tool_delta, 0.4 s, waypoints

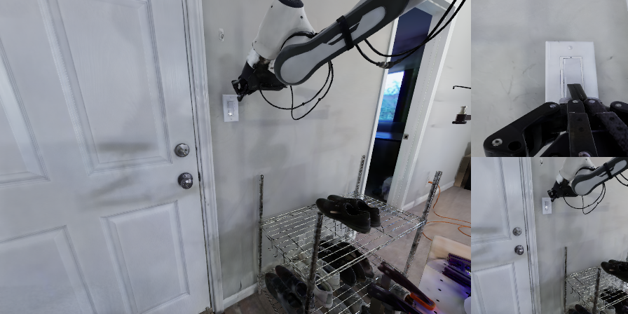R 20 -63 733, -35 57 74, -90 1 -44, 0. Camera 475, -1 26 96, 100 3 0

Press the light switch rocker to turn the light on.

R494507552499499502499
